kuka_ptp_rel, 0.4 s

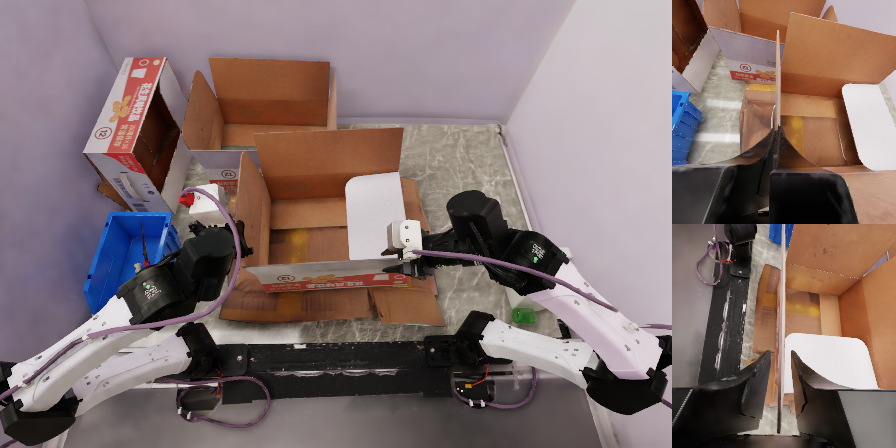R joints 48 47 61 -49 -31 -35, 109 -86 286, 12 87 -48, 96 2 27, 30. L joints -56 37 48 -37 -47 -33, 205 195 275, 95 -9 -28, -2 -97 23, 2. Camera -191 45 943, 50 -6 -86, -5 -100 4

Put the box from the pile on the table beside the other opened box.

R: PTP_REL {A1 13.70, A2 7.98, A3 13.89, A4 -2.04, A5 13.47, A6 8.50}
R: GRIP(69.4)
L: GRIP(0.0)
